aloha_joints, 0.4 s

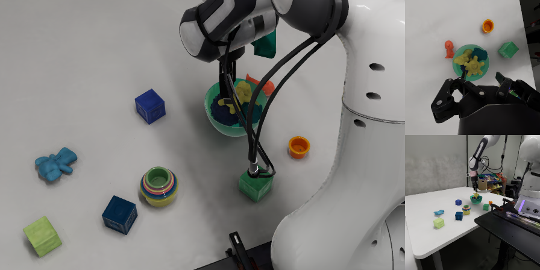R joints -18 31 13 -120 -17 143 -55, 549 -55 159, -10 -5 -99, -89 46 7, 88. Camera -180 300 1135, 53 -21 -82, -37 -93 0
[-0.319, 0.533, 0.230, -2.096, -0.299, 2.494, -0.954, 1.00]

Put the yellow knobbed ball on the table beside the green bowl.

[-0.313, 0.579, 0.227, -2.038, -0.327, 2.486, -0.985, 1.00]
